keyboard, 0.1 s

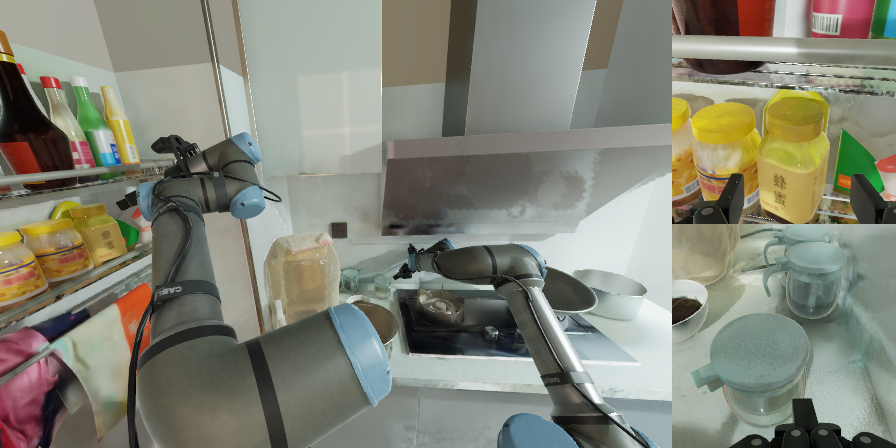R 275 664 1134, -81 58 11, 14 0 99, 1. L -489 98 572, -94 33 -6, -7 0 100, 71. Camera 757, -2 30 95, 100 6 0

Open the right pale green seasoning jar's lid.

R> a5 f4 s1 x1
